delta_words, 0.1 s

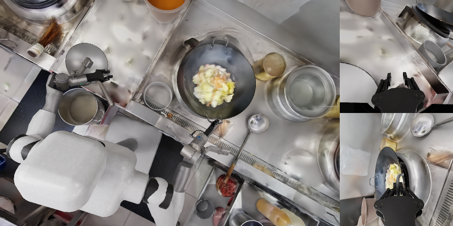R 338 929 29, 67 46 58, -2 80 -60, 9. L -272 1086 322, 82 47 33, 52 -34 -78, 35. Camera 1181, 9 99 8, 100 -9 0

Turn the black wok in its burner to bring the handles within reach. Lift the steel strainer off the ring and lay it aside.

R right 15 up 2 near 4 ccw 2 tipright 1 close 9 L right 35 down 4 near 3 tipaway 2 cw 6 tipleft 3 open 1
